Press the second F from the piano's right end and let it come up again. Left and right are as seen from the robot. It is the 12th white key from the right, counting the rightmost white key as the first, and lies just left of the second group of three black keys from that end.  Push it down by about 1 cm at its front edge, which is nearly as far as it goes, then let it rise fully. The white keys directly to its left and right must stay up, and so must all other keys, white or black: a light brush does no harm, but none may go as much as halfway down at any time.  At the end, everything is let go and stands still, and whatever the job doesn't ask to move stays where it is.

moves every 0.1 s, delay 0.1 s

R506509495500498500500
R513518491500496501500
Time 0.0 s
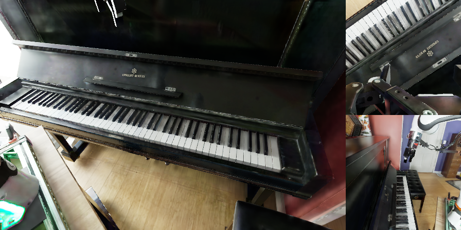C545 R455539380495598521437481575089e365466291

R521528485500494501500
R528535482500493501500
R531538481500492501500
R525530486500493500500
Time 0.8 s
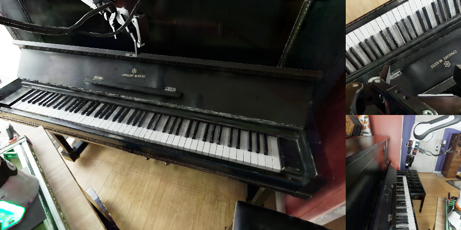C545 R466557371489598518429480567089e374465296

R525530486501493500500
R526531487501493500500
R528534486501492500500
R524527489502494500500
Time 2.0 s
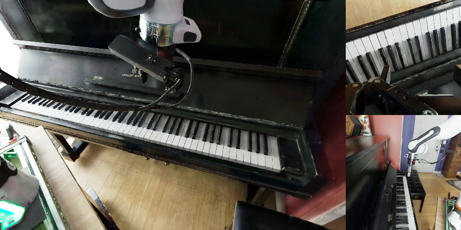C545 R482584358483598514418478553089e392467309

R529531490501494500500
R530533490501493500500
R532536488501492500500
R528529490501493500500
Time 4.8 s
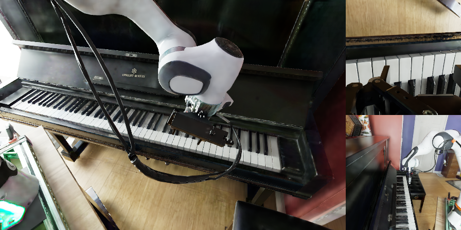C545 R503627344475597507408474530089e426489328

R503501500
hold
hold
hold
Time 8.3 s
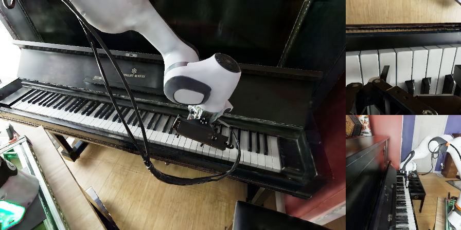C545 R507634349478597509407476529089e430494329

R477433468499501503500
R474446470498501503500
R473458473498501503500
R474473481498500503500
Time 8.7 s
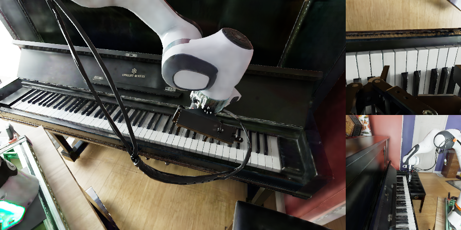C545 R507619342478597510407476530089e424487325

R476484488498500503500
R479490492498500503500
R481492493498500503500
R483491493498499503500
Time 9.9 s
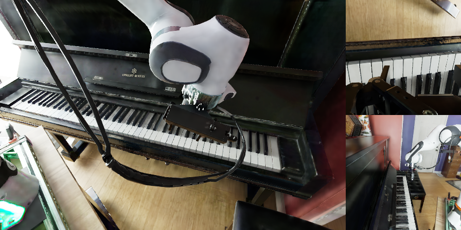C545 R500614339475597508408474530089e419482322

R503502500
R503502499
R503502499
R503502500
R503502500
R503502501
R503502501
R503502501
R503502501
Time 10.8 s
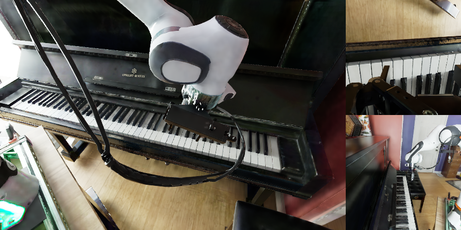C545 R500614339475597508408474530089e419482322

R503501501
R503501501
R502500501
hold
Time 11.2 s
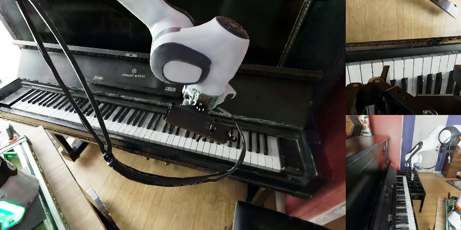C545 R501615339475597508408474530089e419482322

hold
hold
hold
hold
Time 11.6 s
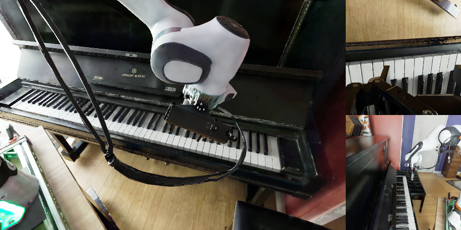C545 R501615339476597508408474530089e419482322

hold
hold
hold
hold
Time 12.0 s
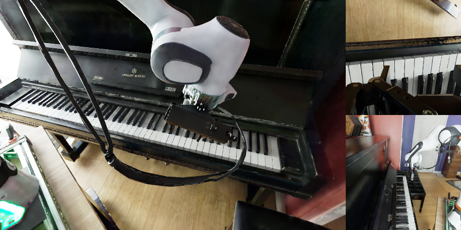C545 R501615339476597508408474530089e419482322

hold
hold
hold
hold
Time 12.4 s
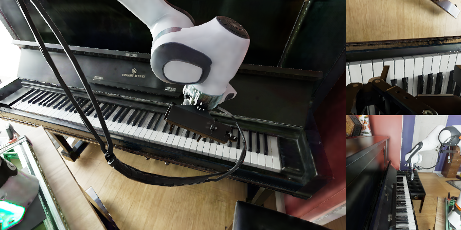C545 R501615339476597508408474530089e419482322

done
